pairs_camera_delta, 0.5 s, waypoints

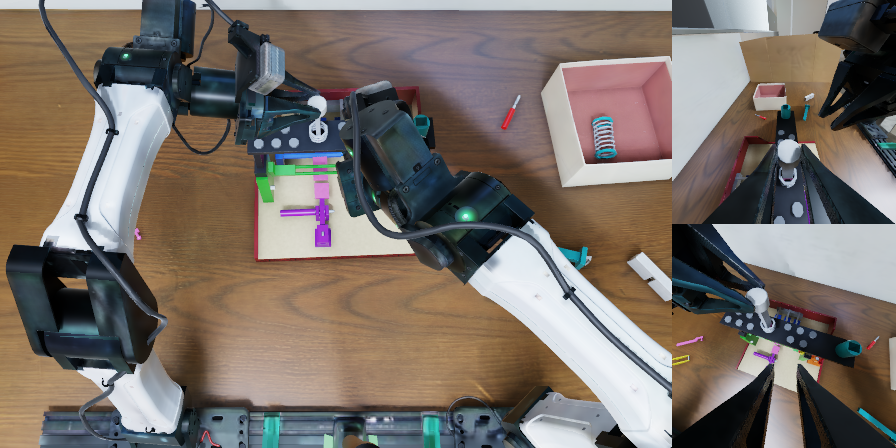R 35 -83 688, -24 -38 89, 94 -33 11, 24. L -32 -149 698, 97 4 25, 4 95 -32, 24. Camera 900, 0 -32 -95

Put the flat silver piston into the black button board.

R: position x=-1 y=+0 z=-1 rotation rx=+0.3 ry=-0.1 rz=+0.2 grip=-1 | L: position x=-2 y=+10 z=+30 rotation rx=+0.0 ry=-0.2 rz=+0.2 grip=-2
